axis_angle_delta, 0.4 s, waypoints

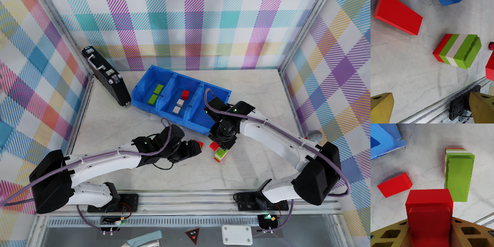R 207 -125 142, 8 10 -99, -68 -72 -13, 31. L 172 -18 119, 21 -64 -74, 5 -75 66, 71. Camera -109 -2 852, 50 1 -87, -1 -100 -1

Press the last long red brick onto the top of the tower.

right position: -1.0 -2.6 -2.9; rotation: -0.75 0.61 -0.26 8.7; gripper: 0.0
left position: 0.3 -2.2 0.0; rotation: 0.08 -0.98 -0.17 22.2; gripper: 6.6
